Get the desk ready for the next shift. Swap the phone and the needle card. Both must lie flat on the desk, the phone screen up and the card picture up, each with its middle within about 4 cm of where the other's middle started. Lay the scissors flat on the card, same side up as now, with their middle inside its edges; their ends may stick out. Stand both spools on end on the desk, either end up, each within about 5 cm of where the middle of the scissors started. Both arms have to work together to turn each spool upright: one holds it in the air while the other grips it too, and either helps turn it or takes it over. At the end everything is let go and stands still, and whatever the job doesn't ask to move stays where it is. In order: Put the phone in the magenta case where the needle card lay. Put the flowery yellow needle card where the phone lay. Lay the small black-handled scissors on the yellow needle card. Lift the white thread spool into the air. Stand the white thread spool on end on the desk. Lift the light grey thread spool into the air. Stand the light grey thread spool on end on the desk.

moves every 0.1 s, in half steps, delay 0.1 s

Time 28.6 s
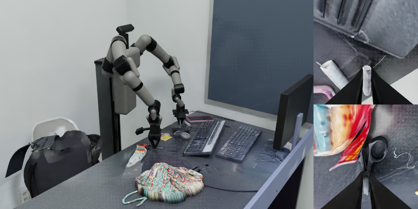C520 R499710641499600499513501599011e458586629 L541710723500600500400500494012e523616785

R506498499 L498490500
R511494498 L498478500
R525496499 L502448500
R531498499 L502424500
R533496501 L511424506503504497490
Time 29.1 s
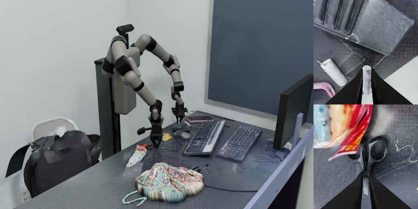C520 R503709641500600498512501599011e459586629 L538704722497600499400497495012e524613786

R521496505 L515432505501510494490e511430505
R511476505 L507458506500530498490e510412494
R509456504 L503478503500548500490
R514452528500504500490 L512486501500556498490
R515460544500508500490 L515486497501560496490
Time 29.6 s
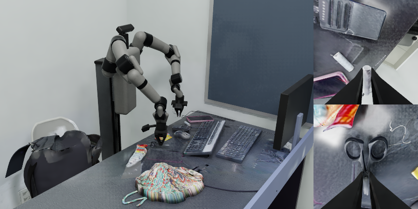C520 R508704642500600499513501599011e462585630 L538694722498600500402498521012e526596786

R516478587502512500490 L516490501501562496490
R519490609500516502490 L509490496498564498490
R524498626502516500490 L511492498500562498490
R523500622502514500490 L510494502500562498490
R507514588502510502490 L510494500500562498490
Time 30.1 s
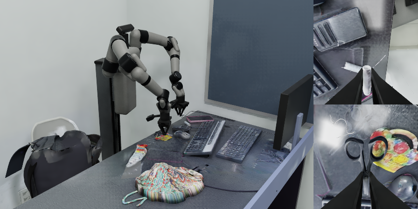C520 R515699667500600498527501596010e465585632 L540693721499600499434500575012e524582784

R500524564502506502490 L508496502503562497490
R496532528 L508496502503562497490
R495536511 L504496501500564498490e498490498
R498534500 L508496502500562498490e499494496
R498528502 L505498503502562498490
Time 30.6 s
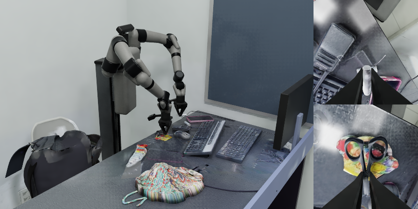C520 R515705675499600499529501596010e470591634 L539693721499600500481500598012e523578782

R499516506 L512496501501558496490
R499510504 L505496495498558498490
R500506502 L505498497498540500490
L505498497500524498490
L505498497500512498490
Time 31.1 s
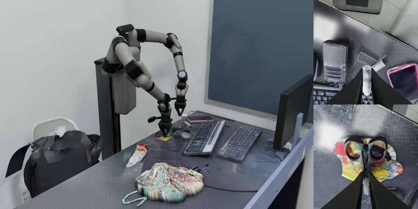C520 R515708676499600499529501596010e471593634 L540692721500600501527499596012e524577779

L503498497
L507498497
L505498497
L505498497
L503498497
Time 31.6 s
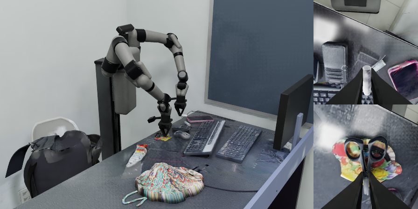C520 R515708676499600499529501596010e471593634 L540692721500600501529499596012e524577778

L502498498
hold
R500500500500500500530
R498500500500500500530
R500500500500500500523
R500500500500500500505
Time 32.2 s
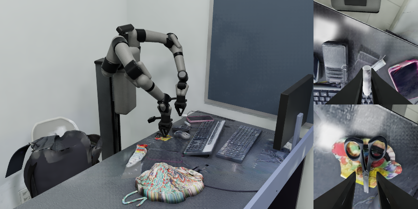C520 R515708676499600499529501596038e471593634 L540692721500600501529499596012e524577778

hold
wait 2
R498488500
R498476500
R500450498 L499500496
R504428493 L497500495498502498490
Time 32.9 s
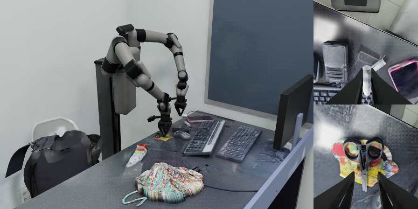C520 R515705677500600501529500596038e470591634 L540692721500600501529499596012e524576778

R504422480504510509500 L484494470492510490490
R509426469511518517500 L474490443485518482490
R517428449517530526500 L452484412477530474490
R518430438523538536500 L445480394472538467490
R523428433525542536500 L435478384473540465490
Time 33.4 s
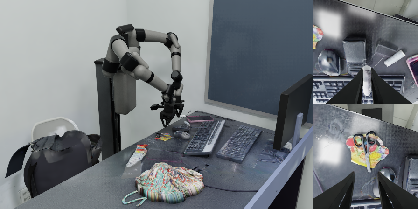C520 R516688672485598514544494589038e466583633 L536689708516598487545505589012e524576775

R518428438526540539500 L438478382473540465490
R517428442528540539500 L437480386473540463490
R520428445531540537500 L438480388473538463490
R513444460529534535500 L439484397474534468490e508540442
R510454465526530530500 L439486405475532472490e505546448
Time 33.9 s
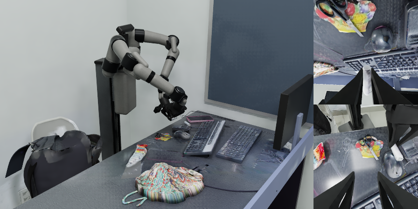C520 R521669655466581547577496564038e468583632 L522682677537581453575504566012e526579761

R495486493518520520500 L458496440485520482490
R487512513510510510500 L481500467494510490490
R486520519505504505500 L494502489
R486518517 L502504500
R492508508 L503506505e504516511
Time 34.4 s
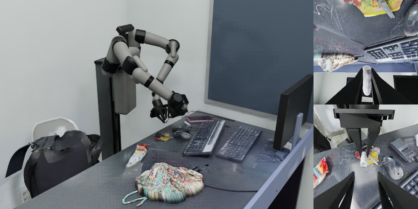C520 R521668656463571561585498553038e468588632 L513680664537571440585501553012e526584753

R496502501e505492505 L505506505e504516511
Re505492505 L501504504
R502496500
R507488504
R507490504
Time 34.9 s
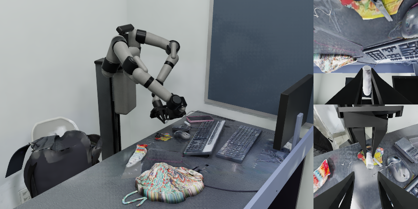C520 R518670656462570560585501553038e469588632 L514681665538571441584500554012e527586754

R505494503
R502496500
hold
hold
hold
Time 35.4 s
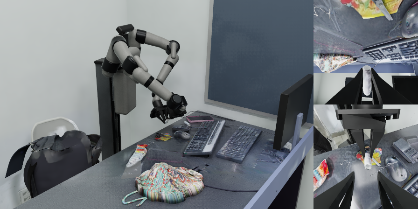C520 R519669656462570560585500553038e469587632 L514681665538571441584500554012e527586754

hold
R499506504
R498510510
R495518515
R490524518
R484528519
R484526517
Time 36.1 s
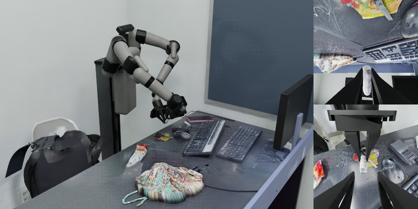C520 R520671660464570561585497553038e469588633 L514681665538571441584500554012e527586754

R482526515
R485526513
R486522509
R488518508
R489514504
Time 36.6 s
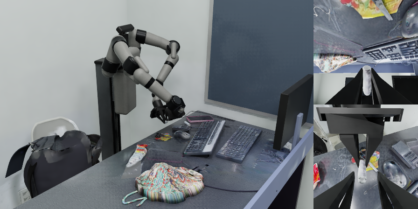C520 R518674663464571561585497553038e469588633 L514681665538571441584500554012e527586754

R490512500
R492510500
R492510500
R490510500
R490510500
R494508499
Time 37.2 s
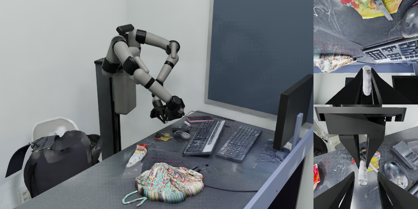C520 R517675663464571561585498553038e469588633 L514681665538571441584500554012e527586754

R497504497
hold
hold
hold
R497500497498500500468
R495500497498500500468
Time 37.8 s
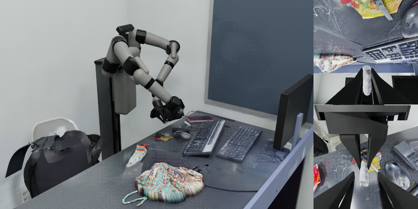C520 R517676663463570561585499553032e469588633 L514681665538571441584500554012e527586754

R497498497500500500482
R498498498500500500495
R500498498500500500495
R500498498500500500495
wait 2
L500500500498500500529
L500500500498500500529
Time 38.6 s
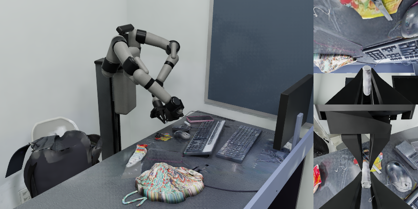C520 R516676663463570560585499553013e469588633 L514681665538571441584500554018e527586754

L500502502500500500522
hold
hold
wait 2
L496492507
L491482514
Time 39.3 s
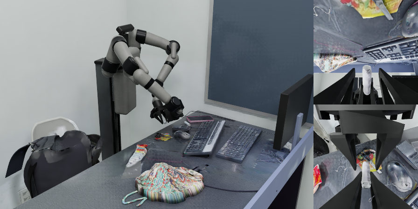C520 R516676663463571560585500553013e469588633 L514680665538571440584501554039e527584756

L484464533
L487454548502500498500
R488504489489500494490 L514468569514502503500
R476508480479500485490 L540484578523502507500e482444572
R463510465460500475490 L571498597532504513500e475442578
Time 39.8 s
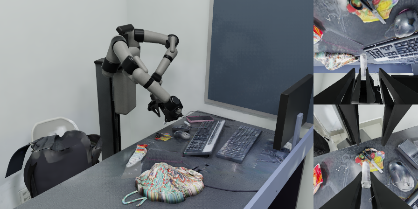C520 R513678662464574557584500554013e466585632 L511674676534576444585501553039e525576763

R457508454448502466490 L582500604535504518500
R452506449445500461490 L587502609537504518500
R453504445443502459490 L591502608537504516500
R459516454452502465490 L585502607537504518500
R467524464461500471490 L583502606537504518500
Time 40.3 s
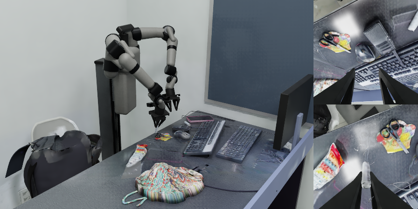C520 R498683649491599512585501553013e449568632 L531677707514596475588499548039e519564775

R487546477475500482490e482522488 L578502601535504518500
R493566496492500492490e507548479 L573502596535506518500e509512488
R498570502 L549502568526506514500e510516490
R490562506 L528504541516504510500
R501538504 L502504519508504508500
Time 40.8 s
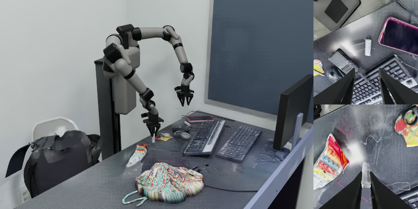C520 R496695646499600500585501552013e447572630 L548677728503600498589498546039e519564774

R503522505
R506512501
R508512502e495518493
R508510502e493516492
R498508502
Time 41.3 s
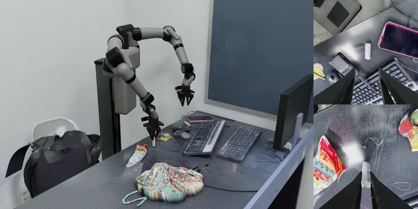C520 R497700646500600500585500553013e449576629 L548678729501600500590499545039e520565773

R495504503
hold
hold
hold
R500502500500498500528
R498502502500498500528
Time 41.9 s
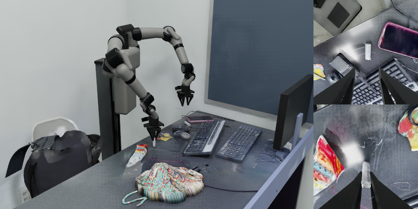C520 R497700646500600500585500553015e449577629 L548678729501600500590499544039e520565773

R500500502500500500521
hold
hold
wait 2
R500488500 L505524497
R500474500 L510546494
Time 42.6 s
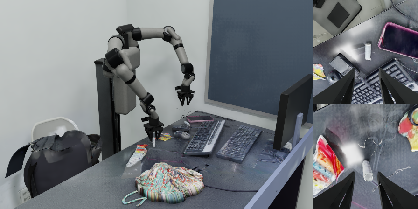C520 R496700646500600500585500553038e448576629 L548678729501600500590499544039e520566773

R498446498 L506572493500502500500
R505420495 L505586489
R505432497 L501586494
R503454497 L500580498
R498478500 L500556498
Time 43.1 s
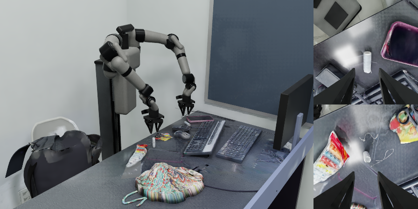C520 R497686645500600499585500553038e441569630 L549698728499600501590500544039e526578768

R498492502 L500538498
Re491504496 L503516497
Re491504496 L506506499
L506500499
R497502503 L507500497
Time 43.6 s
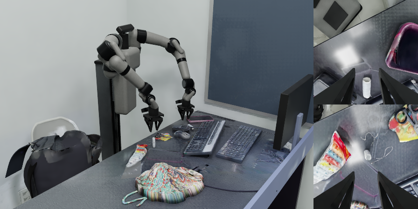C520 R496685646500600500585500552038e439568631 L549702728499600501590501544039e527583767

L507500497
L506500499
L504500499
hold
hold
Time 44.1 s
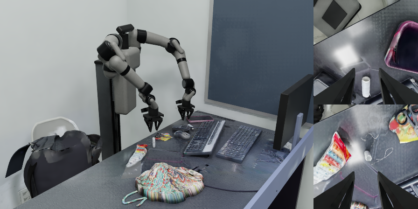C520 R496686646499600500585500553038e439568630 L549703728500600500590500544039e527584766

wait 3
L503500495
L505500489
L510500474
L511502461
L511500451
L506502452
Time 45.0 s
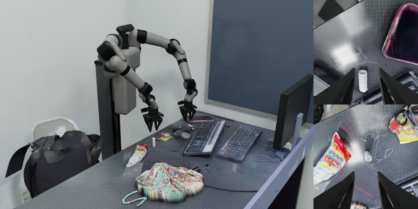C520 R496686646500600500585500553038e439568630 L554703722503600501590497543039e527585763

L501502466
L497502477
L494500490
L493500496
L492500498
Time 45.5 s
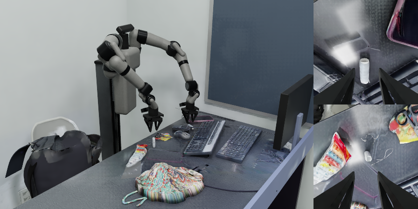C520 R496686646500600500585500553038e439568630 L555703717503600501590497543039e528587759

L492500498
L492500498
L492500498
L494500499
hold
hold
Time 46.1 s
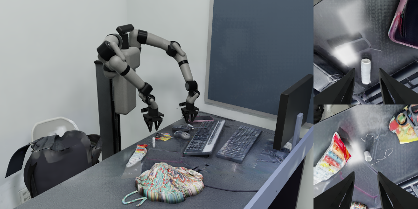C520 R496686646500600500585500553038e439568630 L554703717501600501590499543039e528588758

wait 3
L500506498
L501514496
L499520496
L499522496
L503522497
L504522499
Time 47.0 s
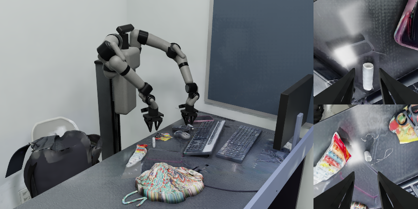C520 R496686646500600500585500553038e439568630 L554707716500600501590499544039e528591757

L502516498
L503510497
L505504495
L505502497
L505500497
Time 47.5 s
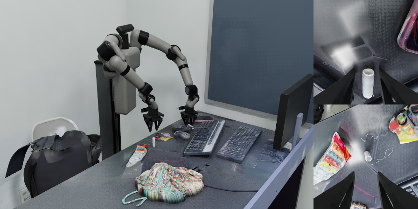C520 R496686646500600500585500553038e439568630 L554710717500600502590500544039e528593757

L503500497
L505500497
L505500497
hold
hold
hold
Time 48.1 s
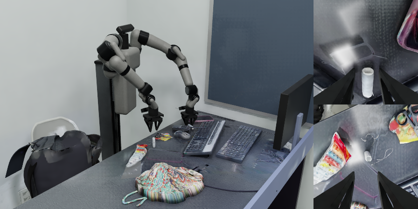C520 R496686646500600500585500553038e439568630 L554710716500600501590499544039e528593757

hold
R500500500500500500511 L500500500500500500469
R500498498500500500511 L500500500500500500469
R500500500500500500506 L500500500500500500483
L500500500500500500493
L500500500500500500493
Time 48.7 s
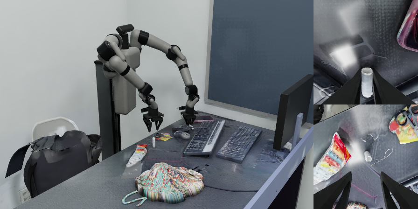C520 R496686646499600500585500553048e439568630 L554710716500600501590499544017e528593757

L500500500500500500492
R500500498500490500500 L500488500
R500502498500482500500 L500476500
R503506497500464500500 L500444500
R504510499500446498500 L503420505
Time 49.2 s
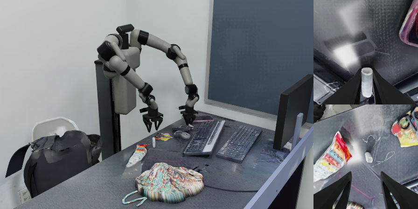C520 R495686646499600500576501564048e441569631 L553705714499600499590501543017e528590757

R504514501500438500500 L510422508
R503514503500436500500 L510436508
R504514501500434500500 L501462504
R500514500500434500500 L499482504
R500512500500436502500 L497494503
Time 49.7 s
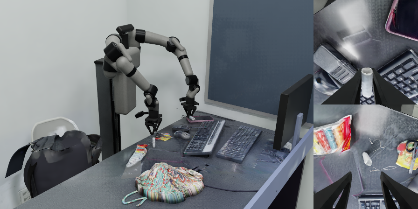C520 R497689646500600500533500594048e448570631 L555693715501600500590499543017e527580760

R500512502500434502500 L497496505
R502512500500446500500e520512500 L497496503
R498512500500456502500e513514499 L497496503
R496524501502476502500 L499496504
R493534505502490502500 L500498502
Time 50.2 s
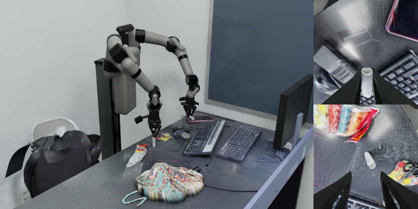C520 R498693646500600499484501599048e454573632 L554693715501600500590499543017e527580760

R497540503 L502498502
R500542502
R500534502
R502524502
R504510501
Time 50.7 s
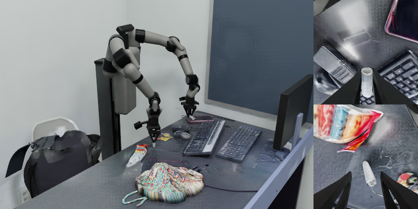C520 R497701647499600499483501598048e457578631 L554692716501600500590499543017e527580760

R504504499 Le502504509
R504500501 Le502504509
L502504502
L497506505
R504502501 L500504502
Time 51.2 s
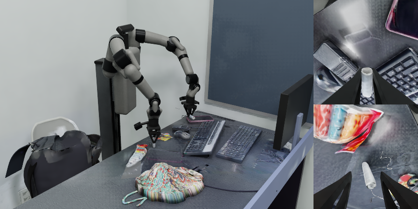C520 R497702647499600499483501598048e458579631 L554691714500600499590500543017e527580760

L500504502
hold
hold
hold
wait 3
R503500497500500500460
